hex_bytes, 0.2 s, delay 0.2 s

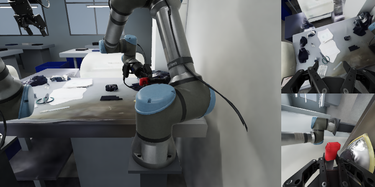R 54 257 786, 45 28 -85, -20 96 21, 36. L -534 26 881, 8 91 41, 95 5 -29, 87. Camera 412, 0 37 93, 100 1 0

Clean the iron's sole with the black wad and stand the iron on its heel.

84F64B74E7B180269CFFF93E9389EF7A777E95F018
